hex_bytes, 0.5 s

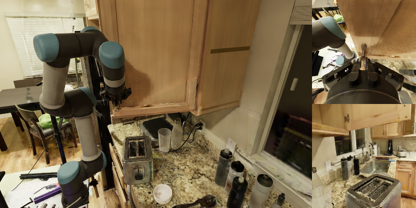R -176 318 713, -14 82 55, 97 -1 25, 14. Camera 919, 0 42 91, 100 0 0

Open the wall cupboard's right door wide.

72C81B76E86A805782F33
